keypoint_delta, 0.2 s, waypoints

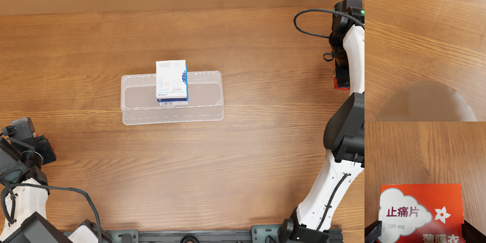R 470 763 399, 55 83 -6, -10 0 -99, 66. L -404 826 233, -25 69 68, 94 0 34, 28. Camera 907, 0 94 33, 100 0 0

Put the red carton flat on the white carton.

R431469478473500535515505545 L500501500496499498504499501
